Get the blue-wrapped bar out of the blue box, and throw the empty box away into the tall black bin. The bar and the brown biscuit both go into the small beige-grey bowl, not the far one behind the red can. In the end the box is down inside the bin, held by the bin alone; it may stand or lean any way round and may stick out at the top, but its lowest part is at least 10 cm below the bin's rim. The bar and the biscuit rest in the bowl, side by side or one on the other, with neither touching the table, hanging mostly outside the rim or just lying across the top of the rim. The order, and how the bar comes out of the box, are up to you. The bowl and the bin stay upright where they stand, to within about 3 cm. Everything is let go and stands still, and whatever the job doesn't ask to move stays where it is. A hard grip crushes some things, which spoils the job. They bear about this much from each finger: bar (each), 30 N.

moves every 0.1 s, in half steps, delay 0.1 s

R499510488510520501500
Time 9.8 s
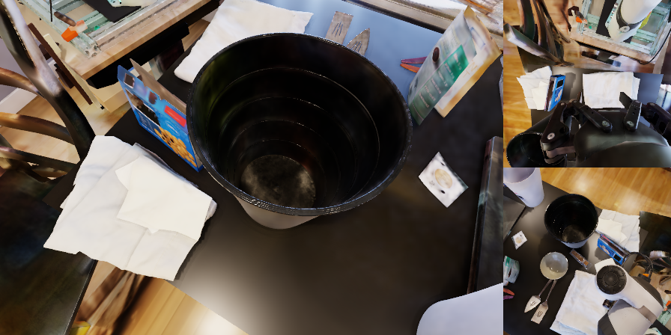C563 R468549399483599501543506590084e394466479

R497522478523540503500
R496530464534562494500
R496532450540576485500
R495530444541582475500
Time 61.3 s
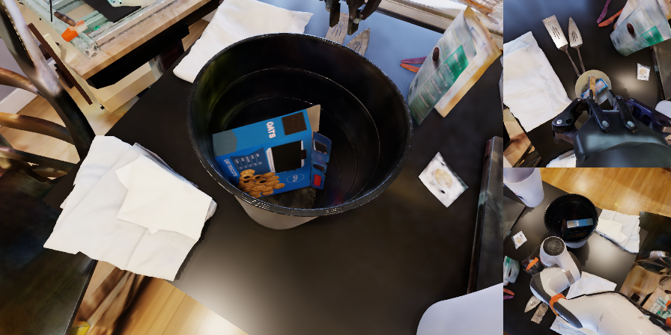C563 R544583366523597501562486423036e451472443

hold
hold
hold
hold
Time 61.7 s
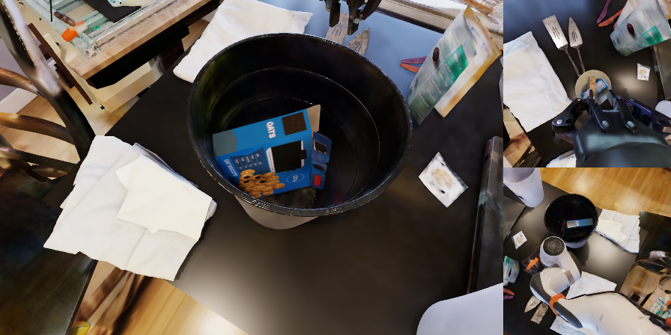C563 R544583366523597501562486423036e451472443

done
